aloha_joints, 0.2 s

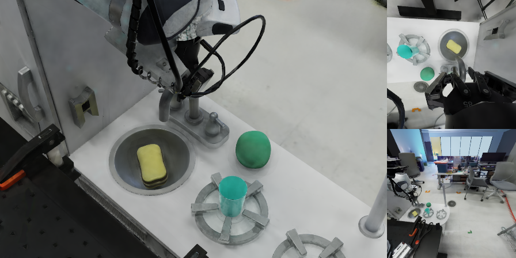R joints 10 59 6 -98 6 159 2, 605 184 152, -1 14 -99, -8 99 14, 42. Camera 160 -316 885, 44 44 -79, 71 -70 0
[0.168, 1.038, 0.099, -1.703, 0.106, 2.768, 0.042, 0.48]

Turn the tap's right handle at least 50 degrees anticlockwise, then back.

[0.151, 0.969, 0.108, -1.740, 0.088, 2.736, 0.011, 0.48]
